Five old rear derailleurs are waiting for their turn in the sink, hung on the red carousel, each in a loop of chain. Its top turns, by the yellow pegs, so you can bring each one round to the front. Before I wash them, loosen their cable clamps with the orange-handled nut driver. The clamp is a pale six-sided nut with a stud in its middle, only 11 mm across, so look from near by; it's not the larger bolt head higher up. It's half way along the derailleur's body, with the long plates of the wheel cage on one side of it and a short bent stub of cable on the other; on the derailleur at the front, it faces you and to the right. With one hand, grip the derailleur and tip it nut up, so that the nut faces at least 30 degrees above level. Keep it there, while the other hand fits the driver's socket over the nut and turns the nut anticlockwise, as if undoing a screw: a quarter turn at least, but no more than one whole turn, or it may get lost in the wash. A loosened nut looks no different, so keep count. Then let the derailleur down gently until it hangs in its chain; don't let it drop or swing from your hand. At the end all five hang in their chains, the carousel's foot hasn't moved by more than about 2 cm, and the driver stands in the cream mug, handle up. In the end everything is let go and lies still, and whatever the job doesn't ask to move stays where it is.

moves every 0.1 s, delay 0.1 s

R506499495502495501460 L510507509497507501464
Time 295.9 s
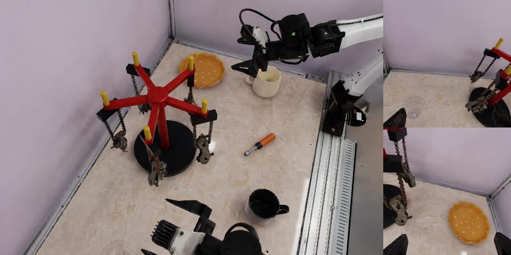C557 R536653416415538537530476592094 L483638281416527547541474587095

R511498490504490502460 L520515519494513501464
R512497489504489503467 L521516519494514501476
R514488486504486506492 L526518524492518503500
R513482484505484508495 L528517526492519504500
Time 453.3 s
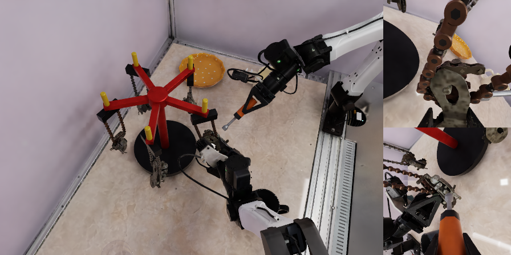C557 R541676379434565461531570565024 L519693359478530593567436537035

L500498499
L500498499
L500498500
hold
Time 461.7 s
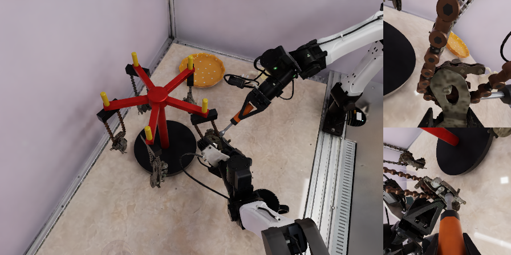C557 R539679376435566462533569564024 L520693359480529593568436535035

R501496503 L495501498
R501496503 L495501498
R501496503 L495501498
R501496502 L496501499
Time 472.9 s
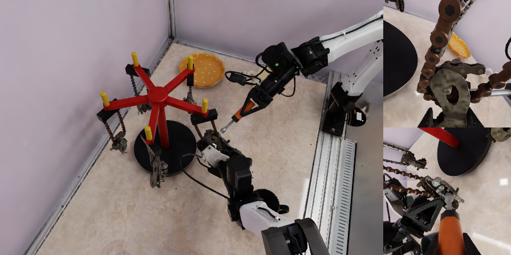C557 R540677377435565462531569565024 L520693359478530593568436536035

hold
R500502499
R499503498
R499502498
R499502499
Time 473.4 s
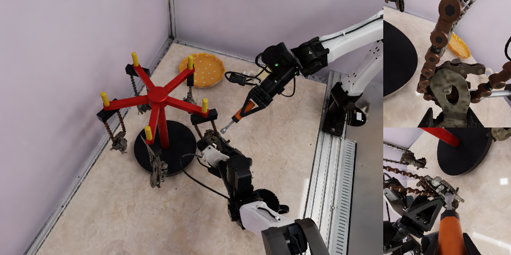C557 R540678377435566461531569565024 L520693359478530593568436536035

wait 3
R498499499
R498498498499500502490
R498498498
R498498498
hold
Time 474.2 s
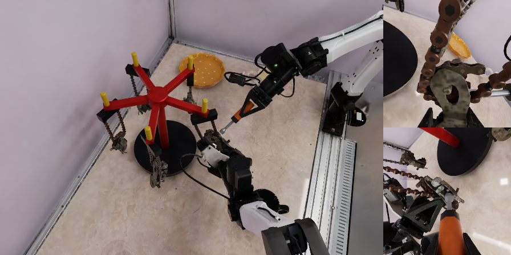C557 R539678377435565461531569565024 L520693359478530593568436536035

hold
hold
R501502499
R502502499
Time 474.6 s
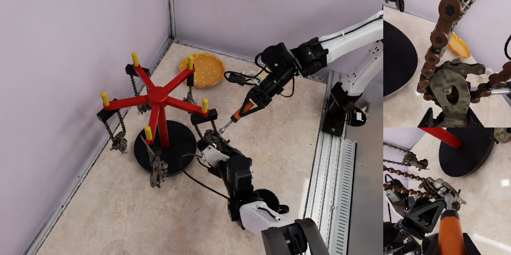C557 R539677377434564461530570565024 L520693359478530593568436536035

R502503499
R502503500
R502504500
R502504501
R502503500
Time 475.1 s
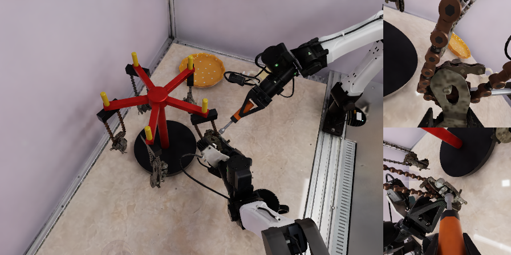C557 R539677377434564461529570565024 L520693359478530593568436536035

hold
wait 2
R500500500499500499490
R500501499
R498502498494505495490
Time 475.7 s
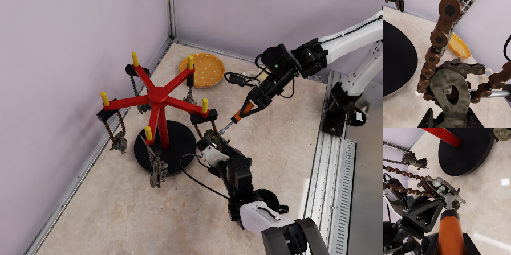C557 R539678377435565461530570565024 L520693359478530593568436536035

R498503498488510492490
R497503497484514489490
R496503497482516488490
R496503498481517487490
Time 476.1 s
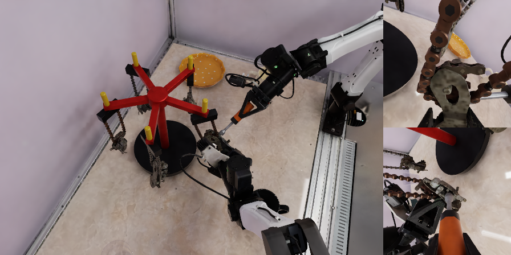C557 R539678376436565460540573555024 L520693359478530593568436536035

R495502498480518487490
R495502499480519486490
R495502499479519486490
R496502499485514490490
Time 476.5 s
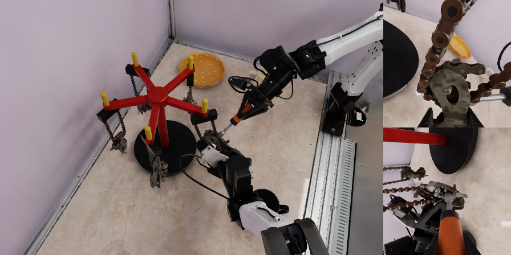C557 R538679376437565459556576533024 L519693359478530593567436537035

R497501499491509493490
R498501499495505496490
R498501500498502498490
R498501500
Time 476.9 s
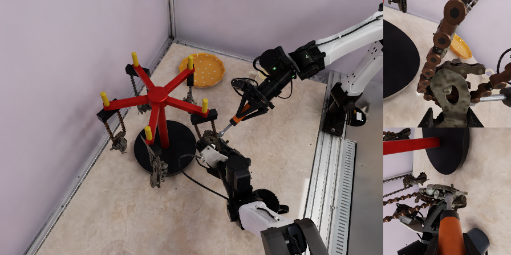C557 R538679376437565458564575520024 L519693359478530593567436537035

R498502500
R498502500
hold
L502499501
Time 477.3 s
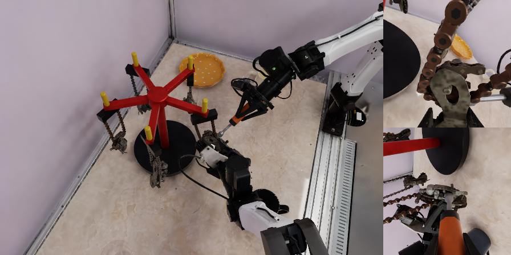C557 R538679376437565458564575519024 L518694358477530592567436538035

L503499501
L503499501
L503499501
L503499501
L503499501
L503499501
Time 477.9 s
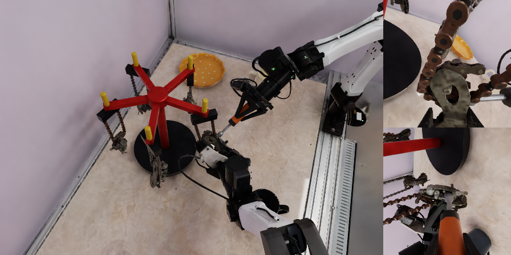C557 R537679375437565458564575519024 L518694358477530592567436538035

R500500500 L503499501
R500499500 L503499501
R499498500500500501490 L503499501
R499497499 L503499501
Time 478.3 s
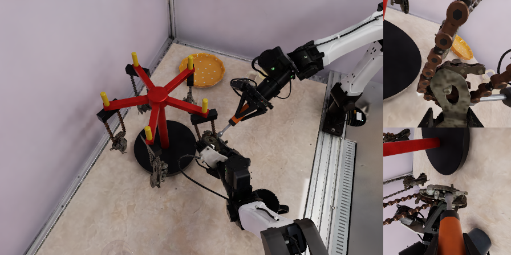C557 R537679375437565458564574519024 L518694358477530592567436538035

R499497499 L503499501
R498496500 L503499501
R498496499499500503490 L503499501
R497496499 L503499501
R497495499499500503490 L502499501
R497495499499500503490 L502499501
R497495499499500503490 L502499501
R497495499499500503490 L502499501
R497495499500500503490 L502499501
R497495499500500503490 L502499501
R497495499500500503490
R498496499
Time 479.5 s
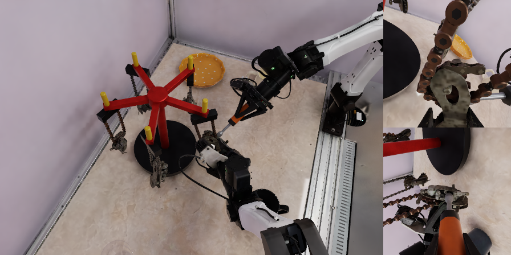C557 R537679375437565458564575519024 L518694358477530593567436537035

R498497499
R498496499
R498496500
R498497499
R498497500
R498497500
R498497499
R498497499
R498497500
R498497500
R498497500
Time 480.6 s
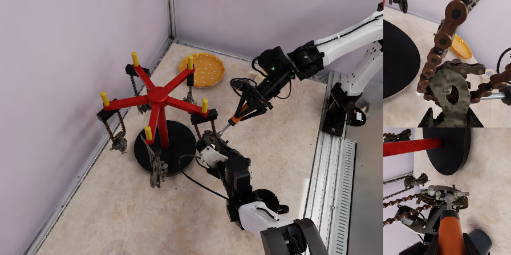C557 R537679375437565458564575519024 L518694358477530593567436537035

R498498499
R497499499
R497500499
R496501498
R497500498
R497500498
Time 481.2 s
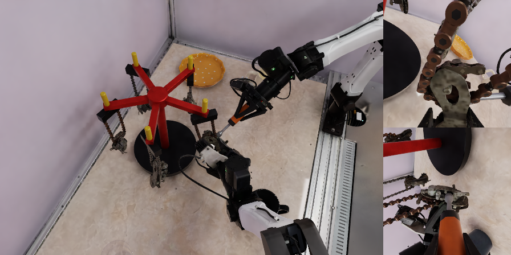C557 R537679375436564458563575519024 L518694358477530592567436538035

R497500499
R497500499
R497500499
R497500499
R497500499
R498500499 L503499501
L503499501
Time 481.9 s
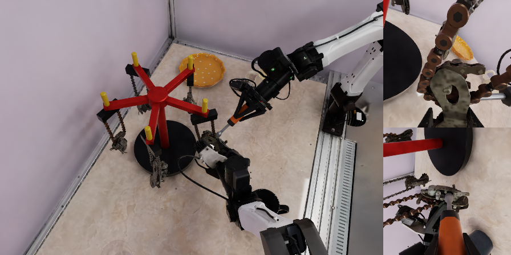C557 R536679375436564458563576519024 L518694358476530592567436538035

L504499501
L504499501
L504499501
L504500501
R500500499502498501490 L504500501
R500500499505495503490 L504499501
R500500499508493505490 L504499501
R500500499510491506490 L504499501
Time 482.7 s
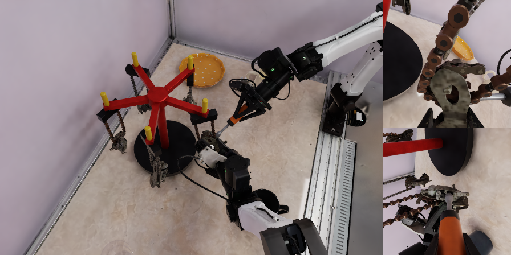C557 R536679375435564458562576519024 L517694358476530592567436538035

R500500499511491507490 L504499501
R500499499511490507490 L504500501
R500500500512490507490 L505500501
R500499499512489508490 L504499501
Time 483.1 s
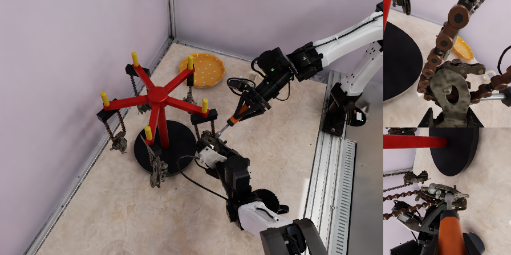C557 R536679375435564459556577531024 L517694358476530592567436539035

R500499500512489508490 L505500501
R500499499512490508490 L505499501
R500499499512490508490 L505500501
R500499499512490508490 L505499501
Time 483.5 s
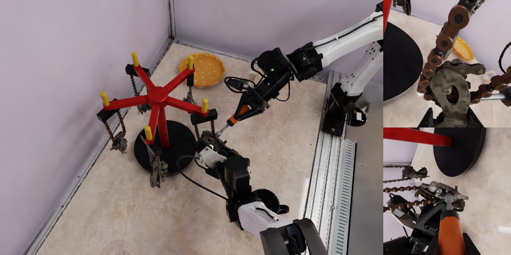C557 R536679375435564459549576542024 L517694358475530592567436539035

R500499499509492506490 L505500501
R500499499506494504490 L505499501
R500498499504496503490 L505499501
R500498499503497502490 L505500501
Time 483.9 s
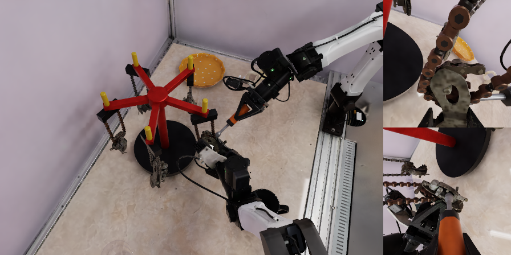C557 R536679375434564460543575550024 L517694358475530592567436539035

R500498499502497502490 L505500501
R500498499502498501490 L505499501
R500498499502498501490 L505500501
L505500501
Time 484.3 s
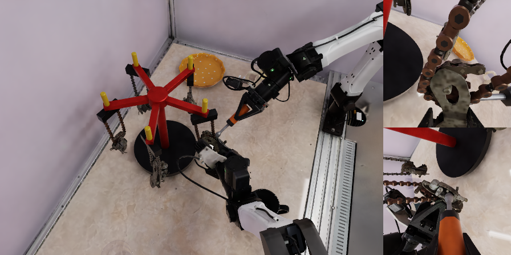C557 R536679375434564460542575551024 L517694358475530592567436539035

R500498499 L505500501
L505500501
L505499501
L505500501
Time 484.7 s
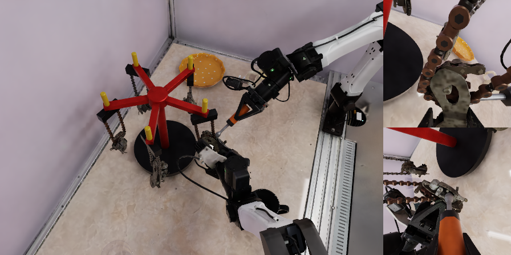C557 R536679375434564460541575552024 L517694358475530592567436539035

L505499501
R501498500 L505499501
R502497501 L505499501
R504497502500500499490 L505499501
R505497502498501498490 L505499501
R505496502488510491490 L505500501
R505496502478519485490 L505500501
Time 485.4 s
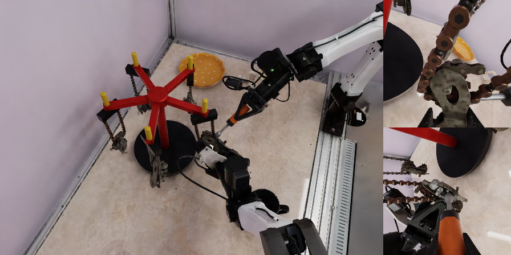C557 R536679375434564460541575552024 L517694358475530592567436539035

R505496502468527479490 L505499501
R504496502463532475490 L504499501
R504496502471525481490 L504499501
R505497503480517486490 L504499501
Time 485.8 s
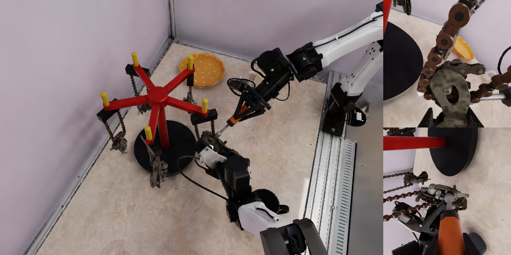C557 R536679375435564458561576522024 L517694358475530592567436539035

R505497503489510492490 L504499501
R505497503494506495490 L504499501
R505497503496504496490 L503499501
R505497503497502497490 L503499501
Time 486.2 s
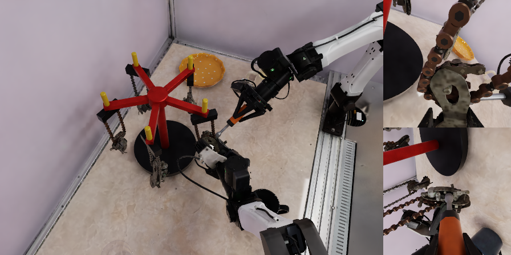C557 R536679375436564457568573507024 L517694358476530592567436539035

R505497503498502498490 L503499501
R504498502 L502499501
R502499502
hold
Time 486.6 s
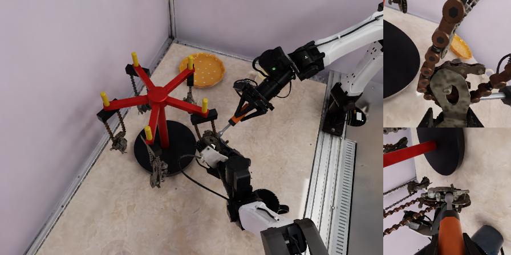C557 R537679375436564457570572504024 L519693358478530593567436537035

L497500500
L497500499
L497500499
L497500500
L498500500
L498500500
R500499501 L498500499
R502498502 L498500499
R503497502 L498500500
R504496502 L497500500
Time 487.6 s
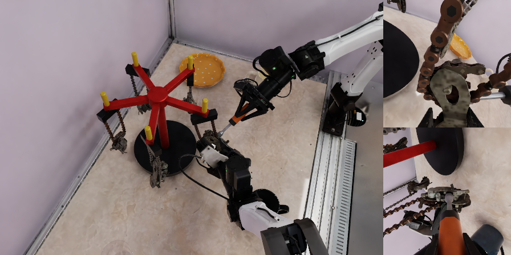C557 R537679376437564457570572504024 L519693359478530593568436536035

R503496502503497502490 L497501499
R503496501506495504490 L496501499
R503497501512490507490 L496502499
R502498501516486510490 L496503499
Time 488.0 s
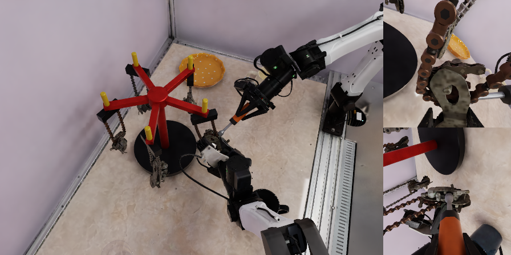C557 R538678376436564457568573507024 L519693359478529593568436536035

R502498501520483512490 L496503499
R502499501522482513490 L496503499
R502499500522481513490 L496503499
R501499500523481514490 L497503499
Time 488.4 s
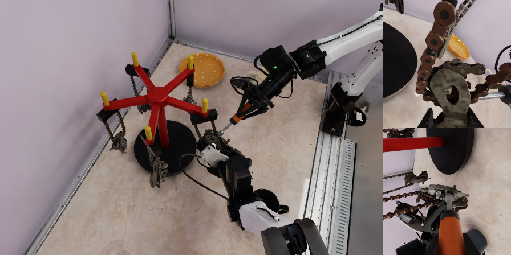C557 R538678376436564458559576527024 L519693359478529593568436535035

R501499501517486510490 L497503499
R501498501512490507490 L497503499
R500498501507495504490 L497503499
R501498500504497502490 L497503499
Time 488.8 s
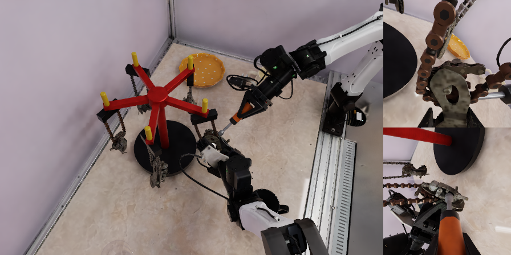C557 R538678376435564459547576545024 L519693359478529593568436535035

R501498500503498501490 L497503499
R500498501 L497502499
R500498501 L497503499
R500498501 L497502499
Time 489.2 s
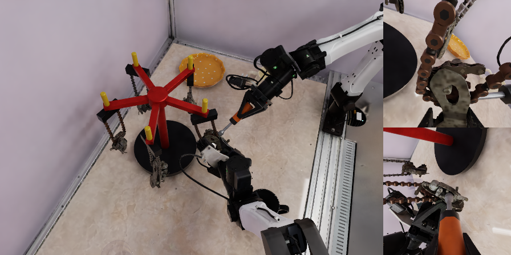C557 R538678376435564459545576547024 L519693359478529593568436535035

R500498501 L497502499
L497502499
R500498500 L497502499
R500498500 L497501499
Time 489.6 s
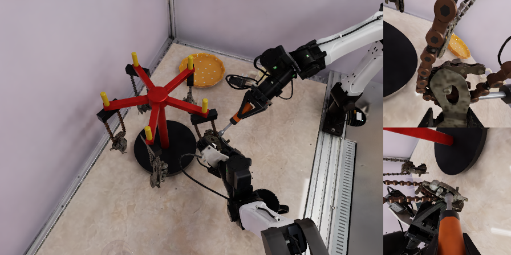C557 R538678376435565459545575548024 L519693359479529593568436536035

R500497500 L497501499
R499498501 L497500499
L497500499
L497500499
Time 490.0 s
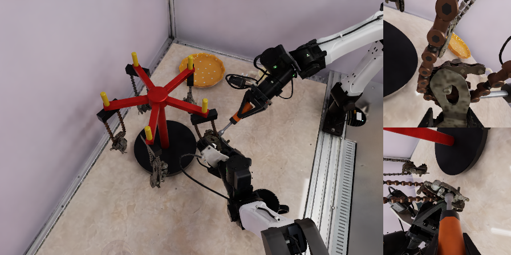C557 R538678376435564459545575548024 L519693359479530593568436536035

R501502501 L497500499
R503505501 L496500499
R504506501 L495501498
R504506500 L495501498
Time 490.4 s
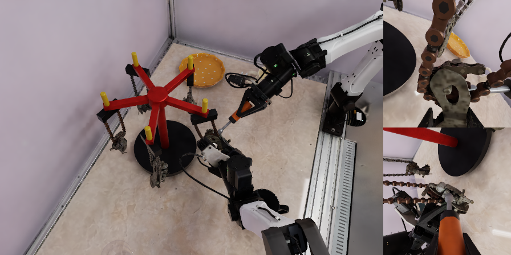C557 R537676376434563459543576548024 L520693359479530593568436536035

R507503502 L495501498
R510501505 L495501498
R512499506502499499490 L495501498
R514501506504497499490 L495501498
R512506505504497498490 L496501498
R512512503509493500490 L497501499
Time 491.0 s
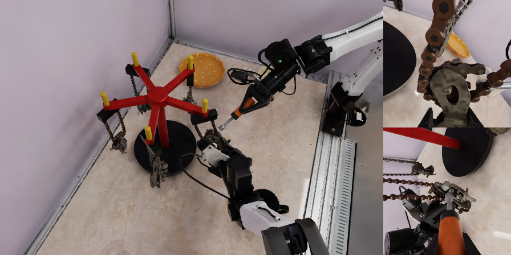C557 R539672377432561460541577548024 L520693359479530593568436536035

R512515502513490502490 L498501499
R513516502518486504490
R515516502520485505490
R516518503521484506490
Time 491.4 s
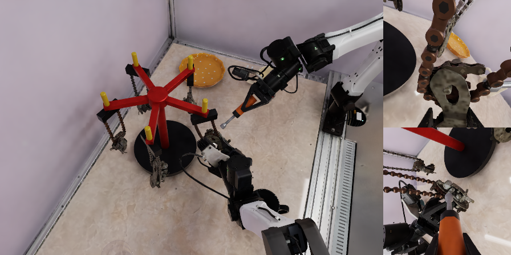C557 R540671377432561460532574559024 L520693359479530593568436536035

R516520503522484506490
R514520503517488503490
R511520502512492500490
R509519501507495497490
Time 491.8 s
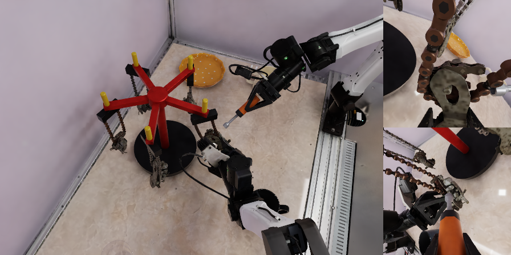C557 R542671378431561462518566573024 L520693359479530593568436536035

R508519500505497496490
R508519500504498495490
R508518500503498495490
R507517500502498495490
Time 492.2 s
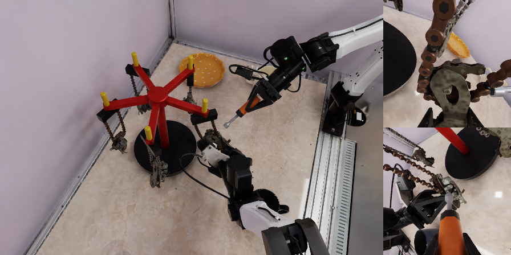C557 R543672378431562462516564576024 L520693359479530593568436536035

R505512499502499496490
R502507499
R500503499
R499502499
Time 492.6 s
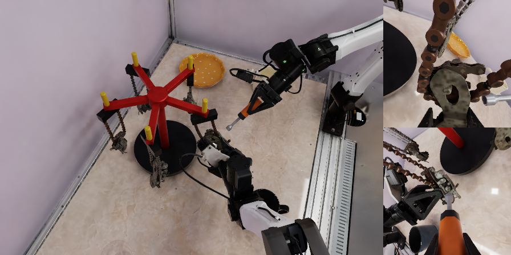C557 R544675378434565463517561577024 L520693359479530593568436536035

R499501499
hold
hold
hold
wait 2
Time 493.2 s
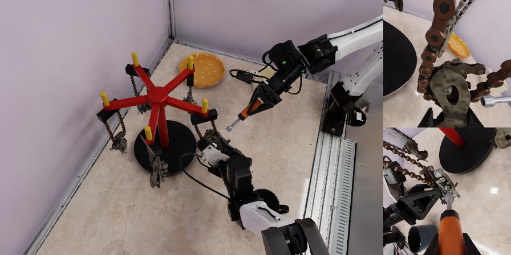C557 R544676378434566463518561577024 L520693359479530593568436536035

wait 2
R496500499500499502490
R493501498501498502490
R491502498502497503490
R490501498502496504490
R488496497502497505490
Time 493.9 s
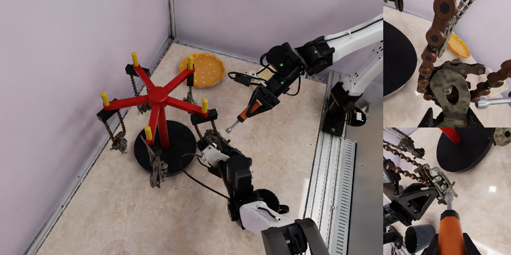C557 R544679378436568463518560578024 L520693359479530593568436536035

R487493497501498505490
R488491497500499505490
R488488497499499506490
R489485497499499507490
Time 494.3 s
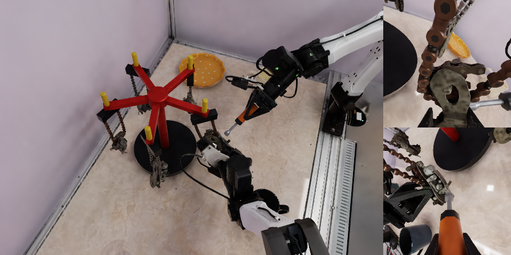C557 R543681378437569464518558580024 L520693359479530593568436536035

R489484497499499507490
R490485497499499506490
R491486498499499506490
R492485498499499505490
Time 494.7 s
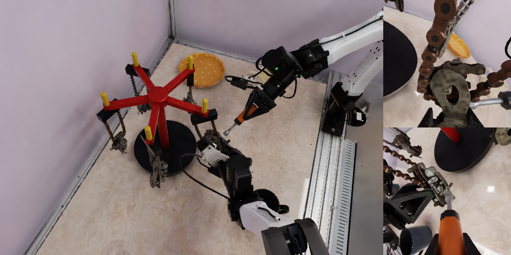C557 R542681378437568464517558579024 L520693359479530593568436536035

R492485498499499506490
R492486498499499505490
R495490498500499504490
R498494499
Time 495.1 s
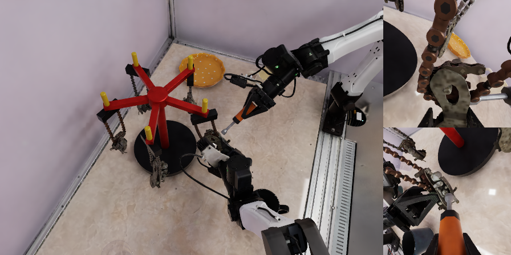C557 R540679377434566463515559579024 L520693359479530593568436536035

hold
hold
hold
R500501498
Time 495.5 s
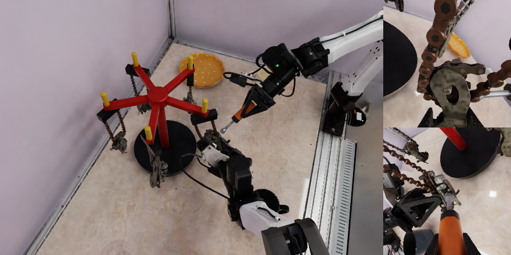C557 R540678377434565463513559580024 L520693359479530593568436536035

R500502497499500499490
R499502497
R498503497
R497503498498501499490
R497503497
R496502497497502499490
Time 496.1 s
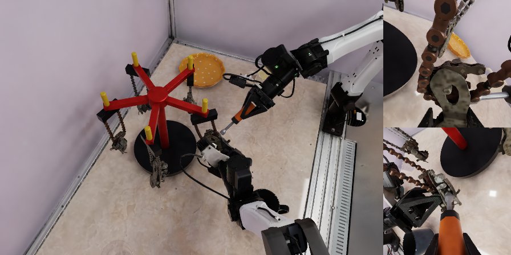C557 R539678376434565463513559580024 L520693359479530593568436536035

R497503497497502498490
R496503497497502498490
R496503498497502498490
R497502498497502499490
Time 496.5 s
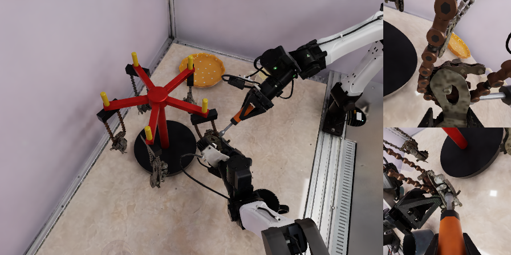C557 R539679376434565462513559579024 L520693359479530593568436536035

R499502498497502498490
R499502499498502499490
R500502499498502498490
R500502499498502499490
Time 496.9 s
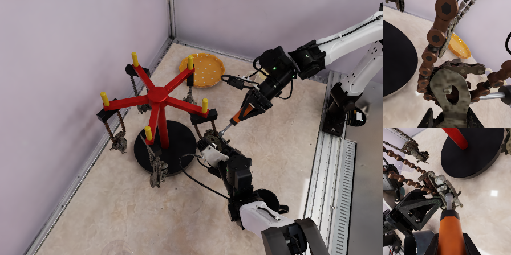C557 R538679376434565462514560579024 L520693359478530593568436536035

hold
hold
hold
hold
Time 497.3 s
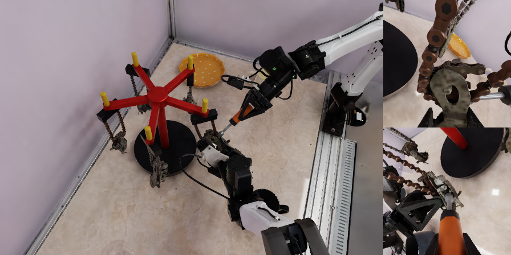C557 R538679376434565462516561577024 L520693359478530593568436536035

R499502499502498501490
R499503499504496503490
R499503499519483512490
R500502500533470521490
